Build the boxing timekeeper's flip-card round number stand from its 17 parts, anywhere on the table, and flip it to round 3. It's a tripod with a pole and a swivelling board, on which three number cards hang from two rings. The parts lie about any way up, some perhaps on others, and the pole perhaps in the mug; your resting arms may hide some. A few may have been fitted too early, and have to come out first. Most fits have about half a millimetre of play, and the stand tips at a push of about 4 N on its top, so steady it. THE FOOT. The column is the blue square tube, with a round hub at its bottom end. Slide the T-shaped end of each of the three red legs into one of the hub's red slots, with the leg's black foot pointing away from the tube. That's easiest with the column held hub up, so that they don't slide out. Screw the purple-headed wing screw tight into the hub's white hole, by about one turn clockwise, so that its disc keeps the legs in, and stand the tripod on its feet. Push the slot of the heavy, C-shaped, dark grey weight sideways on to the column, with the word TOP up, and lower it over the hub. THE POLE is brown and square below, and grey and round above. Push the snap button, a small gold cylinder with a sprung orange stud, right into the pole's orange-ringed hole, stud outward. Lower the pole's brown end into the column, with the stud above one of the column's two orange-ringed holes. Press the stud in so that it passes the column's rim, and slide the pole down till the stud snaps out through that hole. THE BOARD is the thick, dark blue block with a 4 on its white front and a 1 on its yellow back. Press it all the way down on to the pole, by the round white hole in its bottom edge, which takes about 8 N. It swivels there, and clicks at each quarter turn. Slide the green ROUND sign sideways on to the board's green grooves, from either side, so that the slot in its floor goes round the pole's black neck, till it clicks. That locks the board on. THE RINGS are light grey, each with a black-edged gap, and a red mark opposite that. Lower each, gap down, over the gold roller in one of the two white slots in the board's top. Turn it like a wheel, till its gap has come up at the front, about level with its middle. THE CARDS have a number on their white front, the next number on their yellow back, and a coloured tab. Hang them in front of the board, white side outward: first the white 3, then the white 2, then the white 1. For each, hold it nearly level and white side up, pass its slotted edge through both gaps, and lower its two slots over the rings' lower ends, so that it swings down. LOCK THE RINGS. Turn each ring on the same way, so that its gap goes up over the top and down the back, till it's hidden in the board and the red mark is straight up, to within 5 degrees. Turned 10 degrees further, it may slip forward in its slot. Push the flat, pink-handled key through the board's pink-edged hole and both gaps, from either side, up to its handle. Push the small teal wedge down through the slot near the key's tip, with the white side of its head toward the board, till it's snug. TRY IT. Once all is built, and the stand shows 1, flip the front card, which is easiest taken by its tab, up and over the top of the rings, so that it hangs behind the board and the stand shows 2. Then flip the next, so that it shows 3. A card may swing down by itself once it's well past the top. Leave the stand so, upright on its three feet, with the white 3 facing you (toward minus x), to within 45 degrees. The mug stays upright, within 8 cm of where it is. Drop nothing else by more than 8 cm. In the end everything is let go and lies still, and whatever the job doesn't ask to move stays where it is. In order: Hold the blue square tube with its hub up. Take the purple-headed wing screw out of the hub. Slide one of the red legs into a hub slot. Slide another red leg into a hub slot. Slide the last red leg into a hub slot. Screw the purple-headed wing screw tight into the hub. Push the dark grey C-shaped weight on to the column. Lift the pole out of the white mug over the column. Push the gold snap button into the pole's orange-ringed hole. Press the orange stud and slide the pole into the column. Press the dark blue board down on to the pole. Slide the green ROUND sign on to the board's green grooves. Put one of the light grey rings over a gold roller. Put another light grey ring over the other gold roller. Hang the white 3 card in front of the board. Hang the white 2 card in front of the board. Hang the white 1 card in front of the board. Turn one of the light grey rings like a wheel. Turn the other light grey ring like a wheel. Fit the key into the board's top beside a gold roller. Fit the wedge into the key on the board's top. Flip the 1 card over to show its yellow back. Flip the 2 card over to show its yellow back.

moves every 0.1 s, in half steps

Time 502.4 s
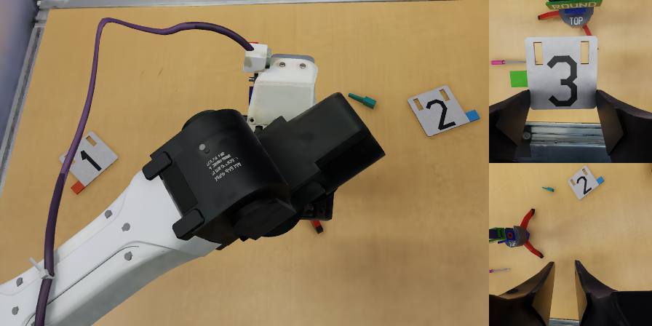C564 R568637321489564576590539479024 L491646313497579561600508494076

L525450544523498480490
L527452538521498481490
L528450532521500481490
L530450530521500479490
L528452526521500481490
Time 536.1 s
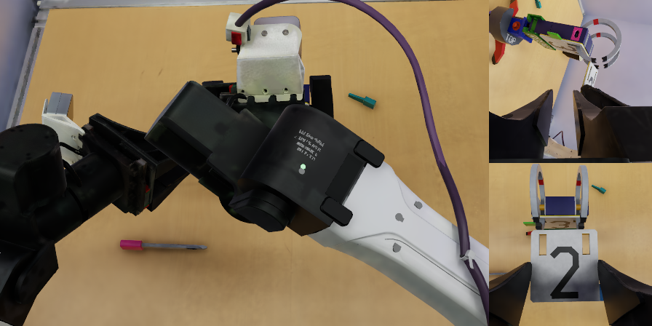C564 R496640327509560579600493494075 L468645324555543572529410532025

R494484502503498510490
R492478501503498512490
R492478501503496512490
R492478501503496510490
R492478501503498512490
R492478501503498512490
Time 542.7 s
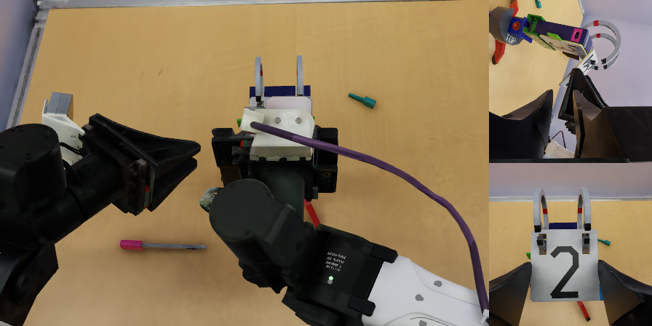C564 R496645332506511599600501494076 L468645324555543572529410532025

R492484501535498508490
R494486498533498508490
R494490498532498506490
R492500499530498502490
R488516501524496498490
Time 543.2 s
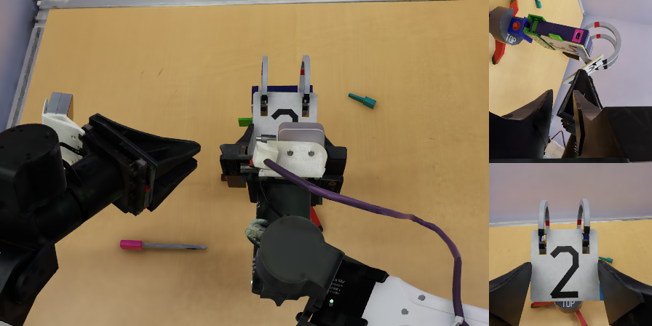C564 R497644331506493600600505494076 L468645324555543572529410532025

R486526501518496493490
R486526501513496491490
R484528501507496489490
R484534503503496490490
R484538503501494488490
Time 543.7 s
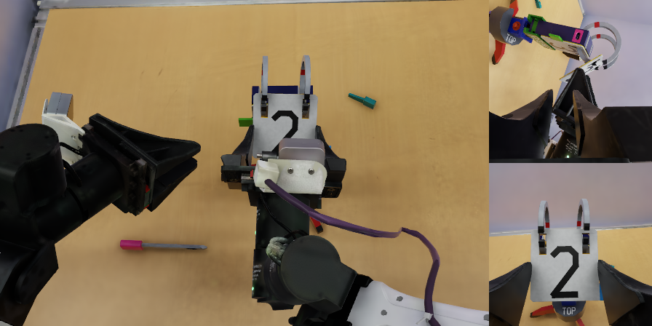C564 R497645331507485599600506494075 L468645324555543572529410532025

R482542503499494486490
R482542501499494486490
R480540501497494486490
R480538501497494486490
R482536501497494486490
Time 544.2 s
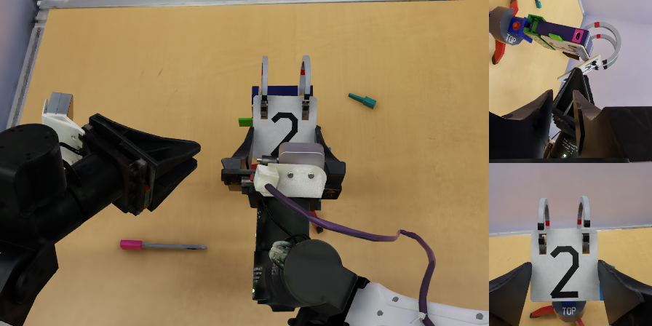C564 R497645331507484599600506494075 L468645324555543572529410532025

R482536503497494486490
R482536503497494486490
R484532503497494488490
R488520501497496492490
R490502501
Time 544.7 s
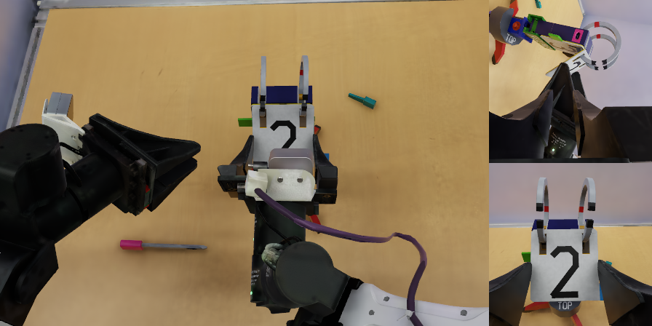C564 R496651331506486599600500494075 L468645324555543572529410532025

R492494501
R494494500
R494494500
R494494500
R496494500
R496494500
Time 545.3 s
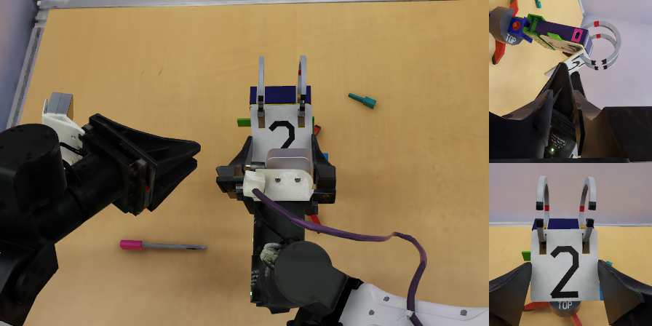C564 R496651331505486599600499495075 L468645324555543572529410532025

R498492500
R498492500
R498492500
R500492500502500502514
R500492500502500502510
R500492500502500502509
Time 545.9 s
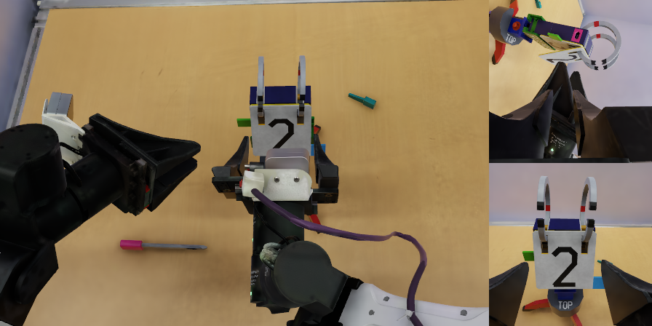C564 R495651332504486599600499495083 L468645324555543572529410532025

R500494500
R500494500
hold
hold
hold
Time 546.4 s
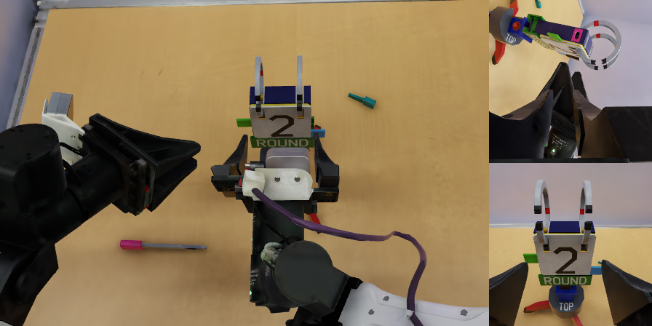C564 R495650332505486599600499495084 L468645324555543572529410532025

hold
hold
hold
hold
R504500478500502504500 L471524516503488520540
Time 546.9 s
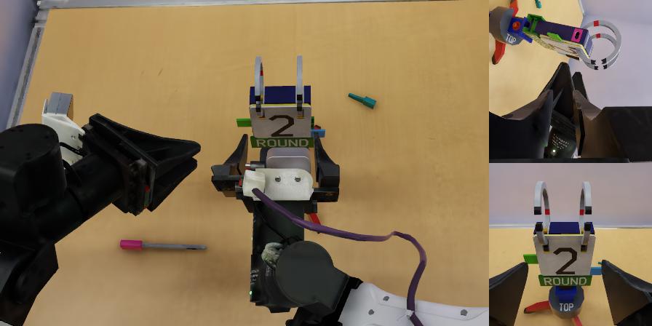C564 R495650332505485599600500495084 L468645324555543572529410532030

R507500455500504506500 L440550532509476540540
R497502432505494514460 L399580549510462565540
R492512418505484520460 L372602559508452586521
R513522431504458536460 L360604560505450598517
R533520450502434556479 L358602558499450604507
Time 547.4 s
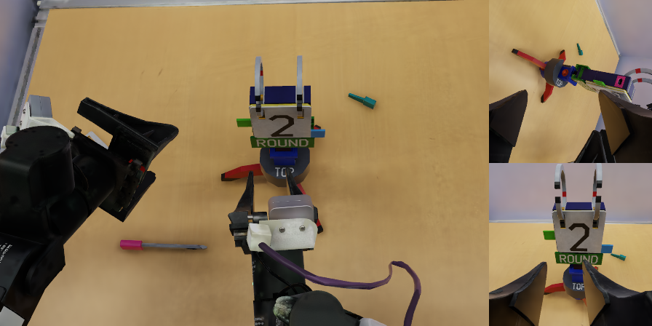C564 R493653319493483598599507509037 L453659332521555581554424537083

R556518474487424569483 L357600556493452607500
R558518492471420574493 L359592556489456607500
R548526497454422567500 L364586561487460601500
R538544491444422558500 L370580563486466595500
R529552488437428550500 L380582566488472583500
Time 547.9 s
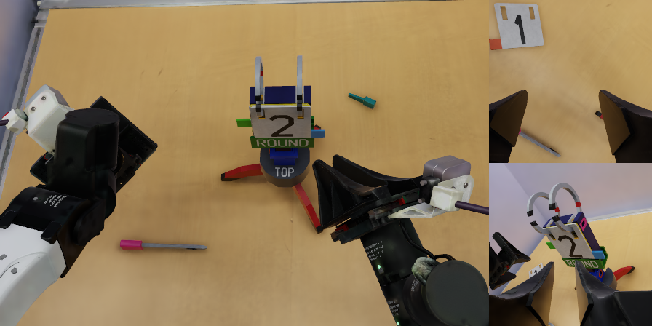C564 R511647322464482592577550540025 L431681343469562572576470558083

R529556486433434547500 L388584568487476573500
R525556486437446540500 L404578565492480555500
R523550486440456536500 L420572560497486538500
R523538490454470529500 L441556540500490524500
R528522500466482524500 L452544525499492514500
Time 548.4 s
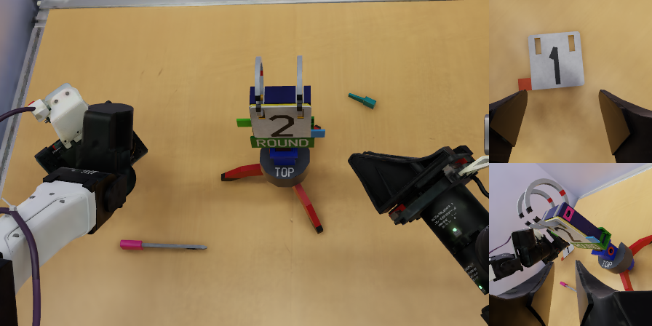C564 R520650324447496585553576537025 L417701352448559562576498565083

R518510499479492517500 L469518514503494510500
R508504495487494511500 L481502509505494508500
R497498492495496508500 L488492505504496506500
R500496494496498506500 L490492503502496506500
R502496498 L490494501502496506500
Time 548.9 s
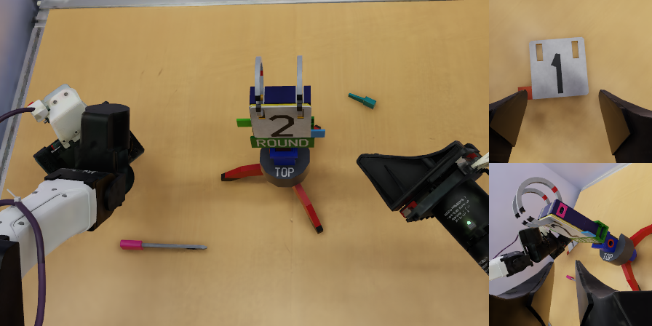C564 R522652324444499583548581533025 L415703353447558562575498566083

R504496498 L490494501502496506500
R504496500 L492496501502496506500
L492498499500496504500
L494500498
R502504502
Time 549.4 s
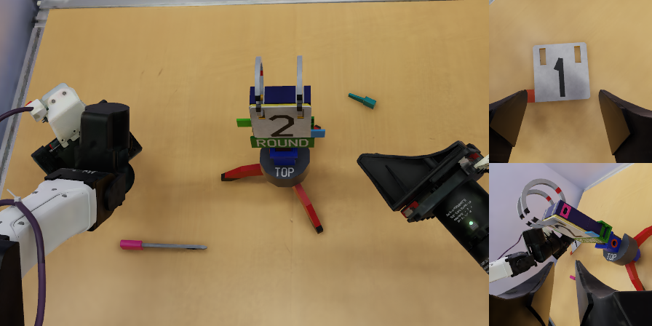C564 R522651324444498583546582533025 L414702354445556562574499567083

R500504502
R500504500
R500504500
R500504500
R502504502 L491512511502496498500
L483522521504492498500
L482522525504492496500
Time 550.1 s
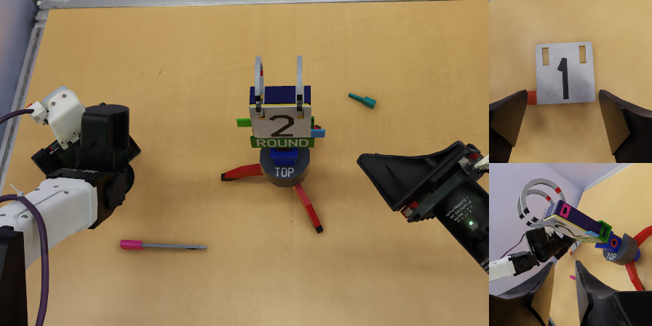C564 R522651324444498583546582533025 L412706353443557559573502569083

L486516529508494495500
L492500535512498495500
L497494540514500495500
L498492536512500495500
L500496530508502495500
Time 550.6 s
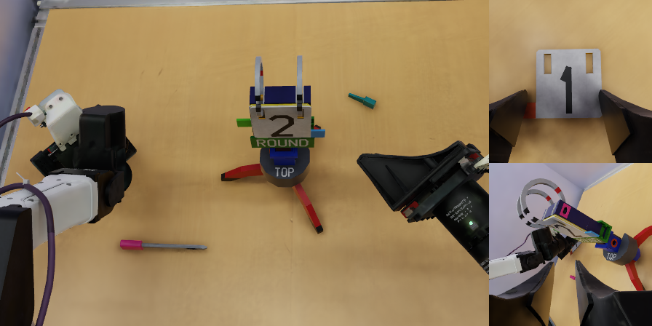C564 R522651324444498583546582533025 L409710356441557558571501571083

L501502522506502498500
L499506518
L499512516500502498500
L499512512
L501512508
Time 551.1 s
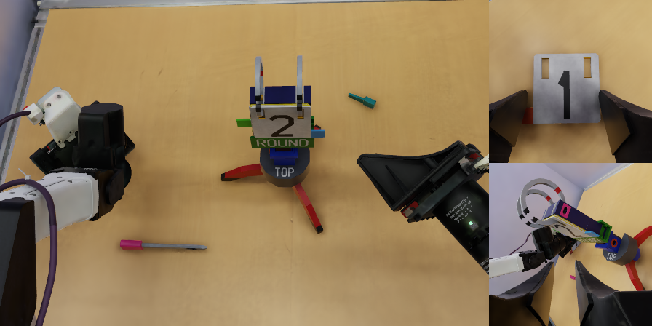C564 R522651324444498583546582533025 L408710358441555559570498572083

L502512504496504496500
L502512502494504496500
L504512500494504496500
L504512500494504496500
L506512498494504498500
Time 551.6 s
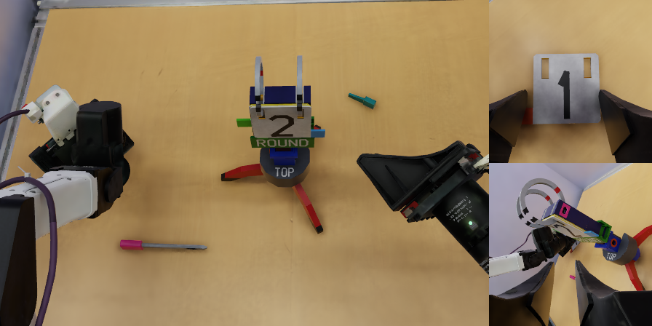C564 R522651324444498583547582533025 L407710359441555559570498572083

L506510496494504498500
L506510494494504498500
L506510494494502498500
L503510492
L503510492
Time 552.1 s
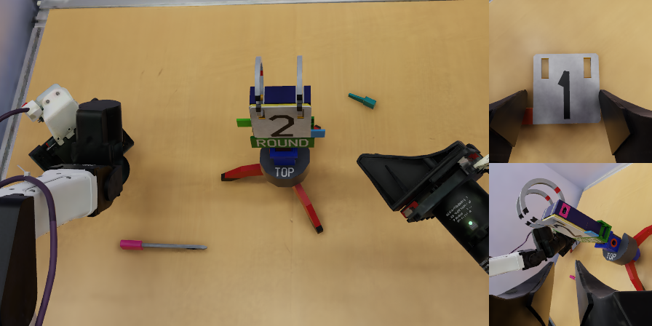C564 R522651324444498583547582533025 L407710359441555559570498571083

L503510492
L503508492
L504508494496502500478
L504508494498502500478
L501508492496500500483
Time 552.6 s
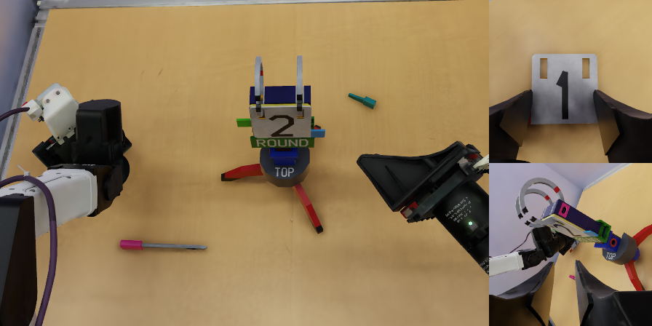C564 R522651324444499583547582533025 L408710360442555560570497571067

L499508490496500500491
L501508492
L501508492
L501508492
L501508492
L501508492
L502508494
L501508492
L502508494
L502508494
L502508494
L502508494
L502508494
L502508494
L502508494
L502508494
L502506494
L502508494498500500521
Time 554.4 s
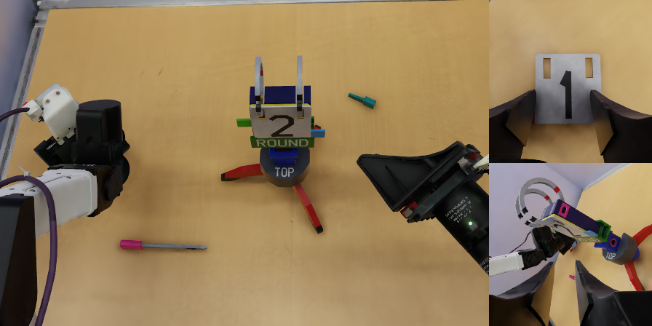C564 R522651324444499583547582533025 L407710359441555559570498571065

L502508494498500500521
L502508494498502500517
L504508496
L504508496
L506508498
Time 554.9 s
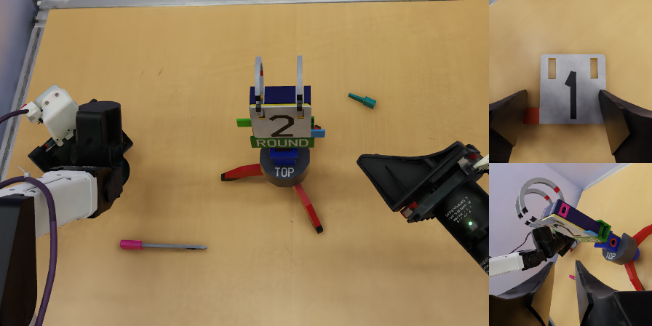C564 R522651324444499583547582533025 L407710359440554559569498572083

L506508498
L513498483492502499500
L520488471490502499500
L526472464490502499500
L529458462492502501500
L528448474500502500500
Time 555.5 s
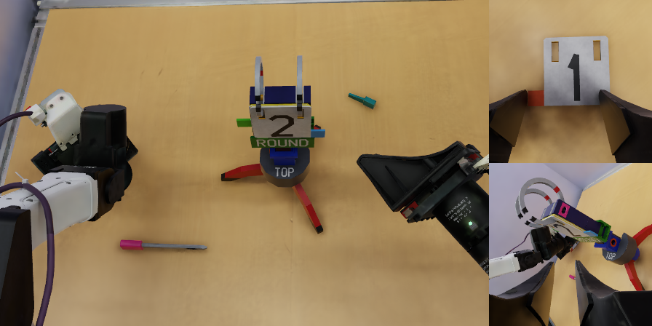C564 R522651324444499583547582533025 L410710354443560556571502570083

L522440493510500501500
L511442509516496501500
L504438524522494501500
L500438532526494500500
L498438534526494502500
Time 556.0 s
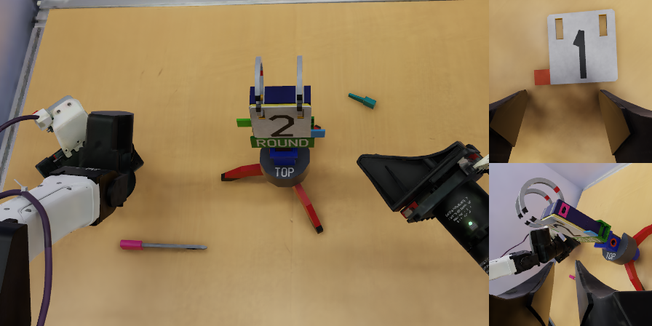C564 R522651324444499583547582533025 L413710349444564553573507568083

L498438536526494502500
L498438536526494502500
L498440536528494502500
L499442538528494502500
L496450536524494502500
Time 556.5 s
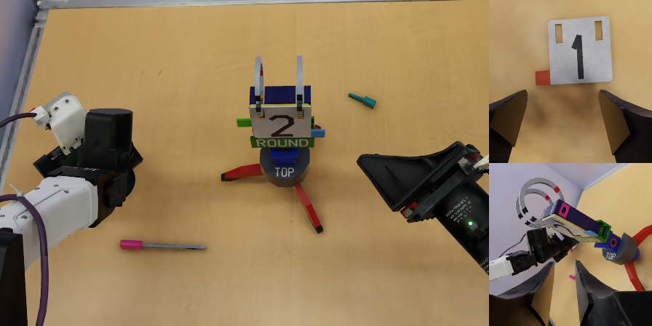C564 R522651324444499583547582533025 L413706350444561556573504569083

L496464530520494501500
L498478524514496499500
L499488516508498499500
L501496508
hold
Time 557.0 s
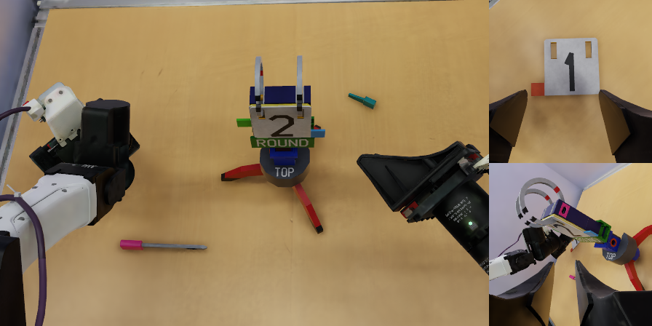C564 R522651324444498583547582533025 L413702354442556559571499570083

hold
L500506498
L500506498
L500506498
L500506498
L500506498
L500506498
L500506498
L500506498
L503510488483500491500
L506514478469500482500
L509502491468500476500
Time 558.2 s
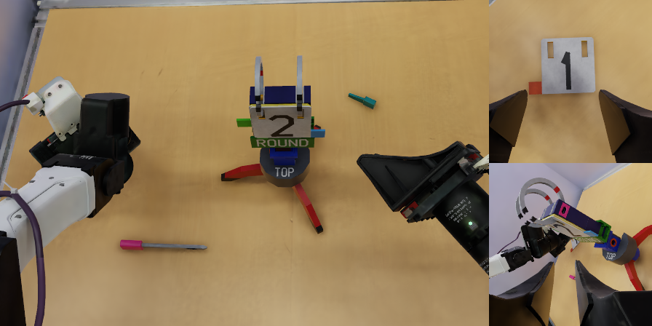C564 R522651324444498583547582533025 L414700355445561557572499570083

L506496502468500472500
L498512496475498480500
L495526490479498487500
L493538484483500493500
L491538491488500495500
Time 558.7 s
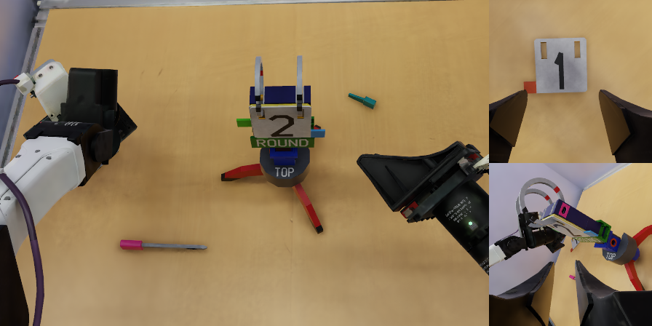C564 R522651324444498583547582533025 L414699357450570551571499570083

L488530501494498496500
L488522503
L492514505
L494508504
L494506504
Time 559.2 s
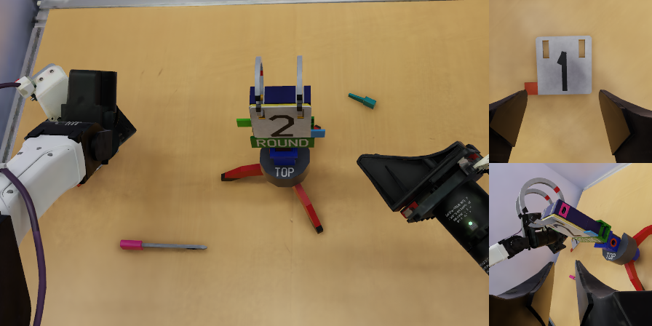C564 R522651324444498583547582533025 L413701357450571549571500571083

L494506504
L494506504
L496506502
L500506502
hold
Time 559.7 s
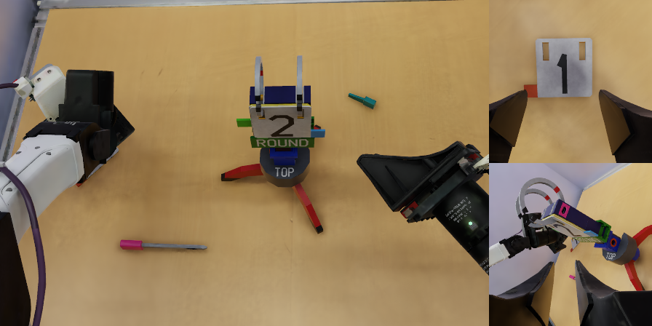C564 R522651324444498583547582533025 L412702357450571549570499571083

hold
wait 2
L495514510502502498500
L489524519
L487528521
L487532517
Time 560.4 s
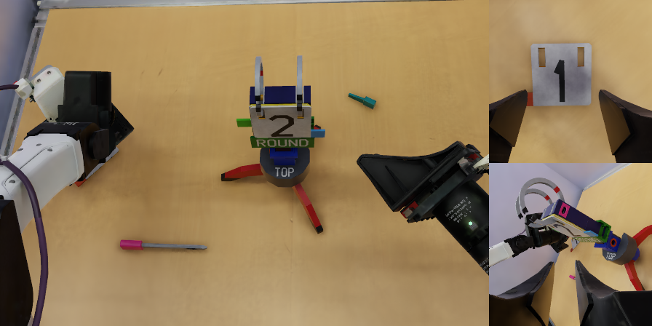C564 R522651324444498583547582533025 L411706360451572549570498571083

L491524513
L493518513
L493512509
L492514503
L492518499
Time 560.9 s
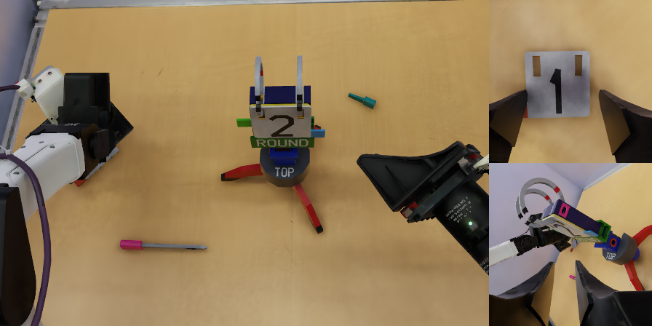C564 R522651324444498583547582533025 L410708362452571551570497571083

L492522495496502500500
L491526491494500500500
L493526488492500501500
L497520488492502503500
L497514488494502500500
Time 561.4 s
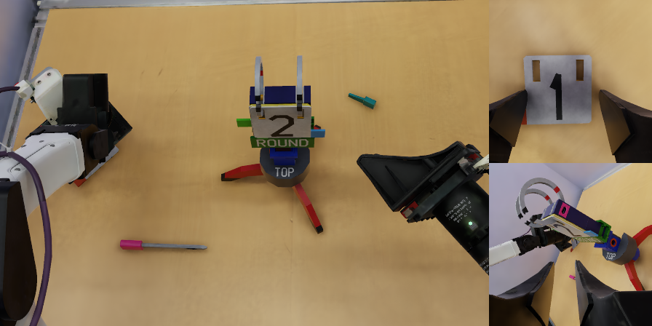C564 R522651324444498583547582533025 L409710363452572551570497571083

L499514488
L499514488
L499514488
L499514488
L499514488
L499514488
L499514488
L499512488
